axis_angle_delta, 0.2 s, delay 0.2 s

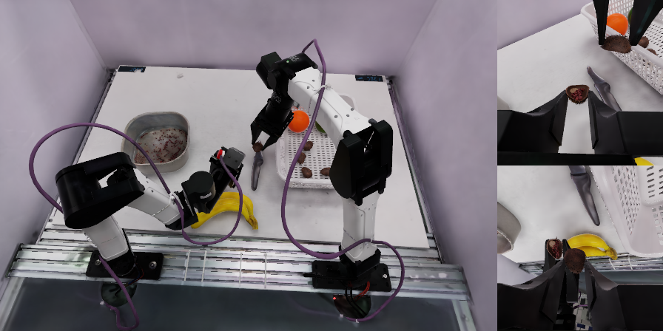R 312 -52 166, 3 21 -98, -48 -85 -20, 28. L 294 17 113, 91 -42 -4, -42 -88 -21, 30. Camera -164 -49 821, 52 3 -85, 5 -100 -1

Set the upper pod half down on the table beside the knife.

right position: 0.4 0.7 -0.6; rotation: -0.52 -0.27 0.81 3.2; gripper: 2.5
left position: 1.5 7.2 0.8; rotation: -0.45 0.21 0.87 10.2; gripper: 2.7
